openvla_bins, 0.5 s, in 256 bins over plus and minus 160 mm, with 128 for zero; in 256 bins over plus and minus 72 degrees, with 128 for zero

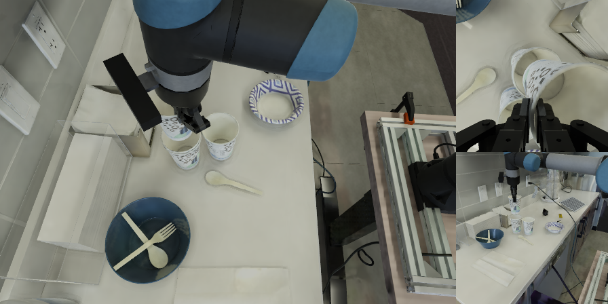R -78 -67 501, -14 25 96, -53 -83 14, 6. Camera 685, 0 -46 -89

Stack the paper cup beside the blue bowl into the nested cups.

128 128 128 128 128 128 18
